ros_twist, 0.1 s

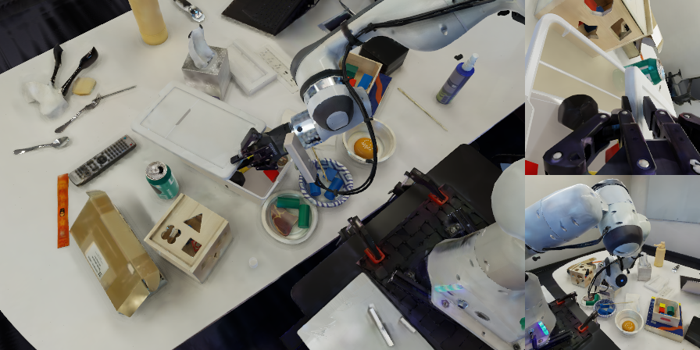R 518 181 127, 37 83 -42, 53 19 83, 20. Camera 151 400 896, 35 -28 -89, -63 -78 0

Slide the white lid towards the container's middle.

twist: {linear: {x: 0.000, y: 0.000, z: 0.000}, angular: {x: 0.00, y: 0.00, z: 0.00}}
gripper: {position: 0.000}
